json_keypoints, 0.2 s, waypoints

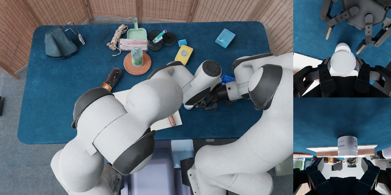R 355 -240 62, -2 88 -47, -100 -2 1, 76. L 342 -208 116, 0 0 -100, -88 -47 0, 50. Camera 19 35 1126, 32 -2 -95, -6 -100 0
{"right": {"points": [357.7, -345.7, 118.2, 403.1, -238.6, 61.7, 306.9, -240.7, 62.4]}, "left": {"points": [342.0, -208.6, 235.9, 310.7, -224.8, 116.0, 372.7, -192.1, 115.9]}}

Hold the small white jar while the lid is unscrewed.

{"right": {"points": [386.5, -349.4, 152.6, 431.8, -242.9, 94.8, 335.2, -245.5, 95.1]}, "left": {"points": [342.1, -208.6, 235.9, 328.5, -215.4, 115.9, 355.2, -201.3, 115.9]}}
